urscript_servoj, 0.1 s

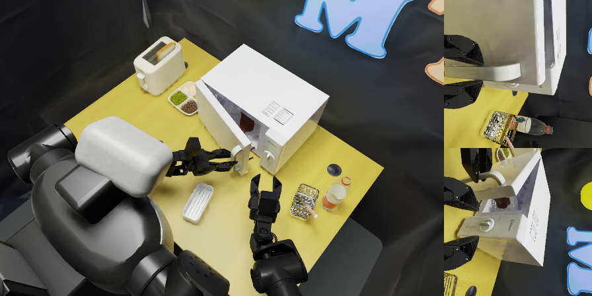R joints -35 -77 74 -131 -60 -5 -25, 445 -135 229, 80 49 -34, 53 -85 0, 41. L joints 1 33 -35 -122 29 27 16, 456 17 153, 80 -48 -35, -52 -86 0, 24. Camera 16 -332 1194, 37 34 -86, 67 -74 -1
servoj([-0.6112, -1.3398, 1.2946, -2.2885, -1.0388, -0.0928, -0.4395]) # right
rq_move(143) # right
servoj([0.0173, 0.5715, -0.6102, -2.1313, 0.5105, 0.4634, 0.2807]) # left
rq_move(190) # left

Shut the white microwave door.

rq_move(144) # right
servoj([-0.0221, 0.5229, -0.6201, -2.0953, 0.4982, 0.4853, 0.3084]) # left
rq_move(255) # left
